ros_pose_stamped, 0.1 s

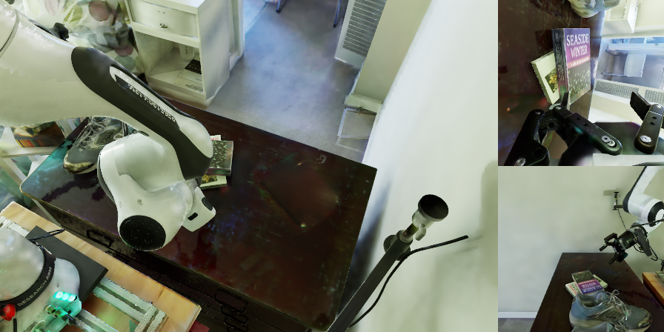R 396 -147 144, 76 29 -58, 54 20 82, 89. Camera 26 -483 806, 51 27 -82, 47 -88 0
pose: {position: {x: 0.3964, y: -0.1475, z: 0.1435}, orientation: {x: 0.507, y: 0.729, z: 0.379, w: 0.261}}
gripper: {position: 0.0886}

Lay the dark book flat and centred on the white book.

finished: true
